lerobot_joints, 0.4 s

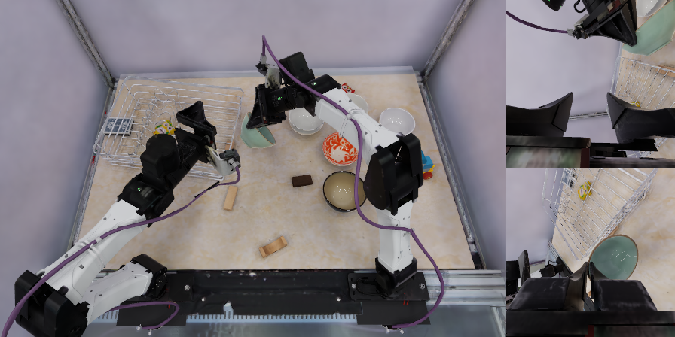R joints 31 118 110 -39 -32 22, 397 44 199, 22 76 -61, 44 -64 -63, 5. L joints -30 55 42 5 1 85, 338 156 303, 85 -50 -14, -18 -2 -98, 69. Camera -162 16 957, 48 3 -88, 0 -100 -3
{"right_j1.pos": 30.8, "right_j2.pos": 118.0, "right_j3.pos": 109.8, "right_j4.pos": -38.8, "right_j5.pos": -31.7, "right_j6.pos": 22.1, "right_grip.pos": 6, "left_j1.pos": -29.8, "left_j2.pos": 55.3, "left_j3.pos": 42.5, "left_j4.pos": 5.1, "left_j5.pos": 0.6, "left_j6.pos": 84.5, "left_grip.pos": 79}

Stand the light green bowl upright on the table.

{"right_j1.pos": 35.8, "right_j2.pos": 116.0, "right_j3.pos": 104.1, "right_j4.pos": -39.6, "right_j5.pos": -13.3, "right_j6.pos": 8.6, "right_grip.pos": 0, "left_j1.pos": -29.2, "left_j2.pos": 55.4, "left_j3.pos": 41.0, "left_j4.pos": 4.0, "left_j5.pos": 1.1, "left_j6.pos": 85.5, "left_grip.pos": 79}
